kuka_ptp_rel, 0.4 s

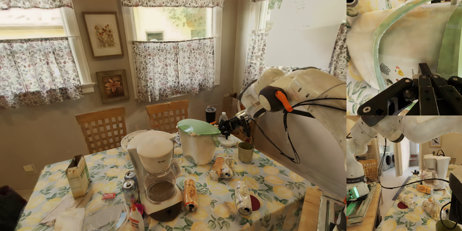R joints -29 61 -27 -75 86 85 -44, 624 -325 163, 54 75 -38, 24 30 93, 0. Camera 156 550 687, 64 -67 -37, -74 -67 -7

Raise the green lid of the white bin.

PTP_REL {A1 1.94, A2 -6.39, A3 -1.68, A4 -3.45, A5 -2.94, A6 1.35, A7 1.59}
